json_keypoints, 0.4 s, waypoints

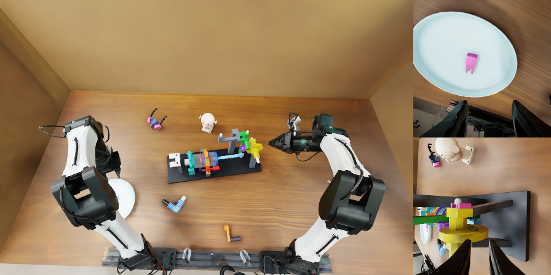R 407 -211 146, 28 75 -60, 10 -64 -76, 18. L 262 399 126, -31 -5 -95, 44 -89 -10, 40. Camera 12 40 895, 49 1 -87, 3 -100 0
{"right": {"points": [373.9, -301.1, 217.4, 405.5, -198.6, 160.2, 409.2, -223.1, 131.2]}, "left": {"points": [299.8, 404.6, 239.9, 275.7, 372.4, 122.9, 249.1, 426.1, 129.1]}}

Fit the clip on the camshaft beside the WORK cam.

{"right": {"points": [373.8, -301.2, 217.1, 405.5, -198.8, 160.0, 409.2, -223.3, 130.9]}, "left": {"points": [298.3, 443.3, 175.1, 249.7, 397.4, 71.0, 234.0, 455.6, 70.1]}}
